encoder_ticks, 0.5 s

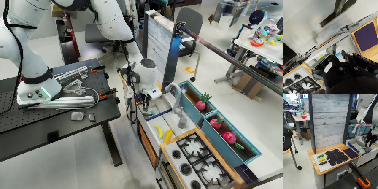R joints -13 48 -9 -114 24 161 -13, 510 -237 66, 0 1 -100, 49 87 1, 30. Camera 272 -754 811, 25 63 -74, 93 -38 0
1899,2598,1940,747,2323,3885,1904,30

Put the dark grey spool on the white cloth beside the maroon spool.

1895,2652,1941,795,2333,3893,1922,30
